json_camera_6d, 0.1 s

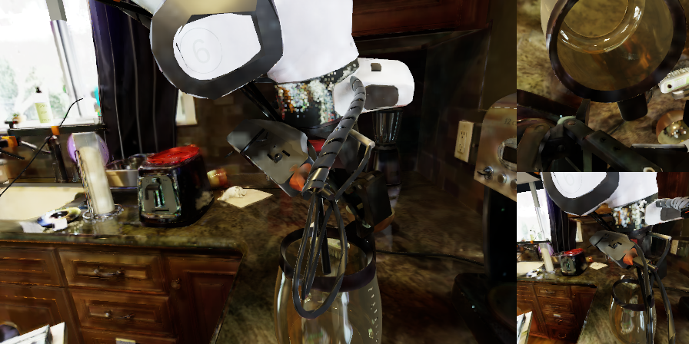R 119 63 389, 30 79 53, -43 -38 81, 84. Camera 369, -6 -96 -27
{"arm": {"position": [0.119, 0.063, 0.389], "rotation": [-0.849, 0.476, -0.228, -0.434, -0.385, 0.815], "gripper": 0.084}}

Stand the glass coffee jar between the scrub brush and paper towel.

{"arm": {"position": [0.075, 0.068, 0.403], "rotation": [-0.851, 0.476, -0.224, -0.429, -0.381, 0.819], "gripper": 0.084}}
